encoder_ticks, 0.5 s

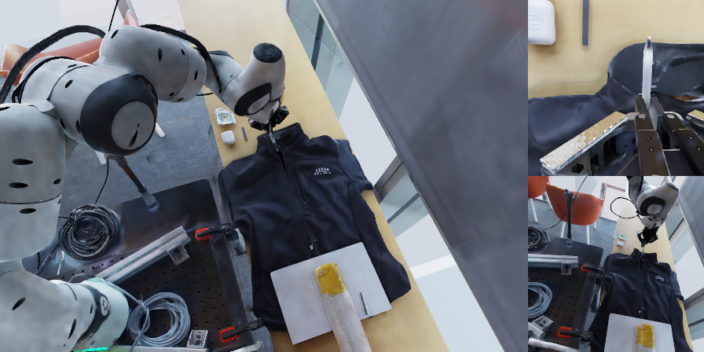R joints 52 52 -16 -91 21 143 110, 544 435 112, 3 4 -100, 99 10 3, 7. Camera 370 -139 1020, 11 41 -90, 96 -26 0
2644,2636,1871,1011,2286,3678,3300,7

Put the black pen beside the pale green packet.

2719,2834,1863,1339,2261,3530,3524,0
